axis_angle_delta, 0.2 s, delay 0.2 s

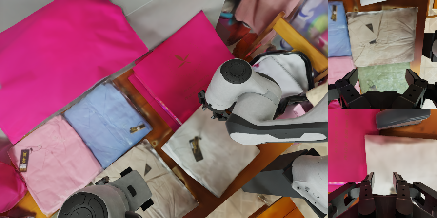R 414 -102 144, 0 0 -100, -99 -14 0, 35. L 336 304 308, 0 2 -100, -100 1 0, 85. Camera 311 184 968, 24 -18 -95, -59 -81 0

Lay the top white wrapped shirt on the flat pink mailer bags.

right position: 1.7 3.6 -5.4; rotation: 0.15 -0.03 0.99 0.9; gripper: 3.0
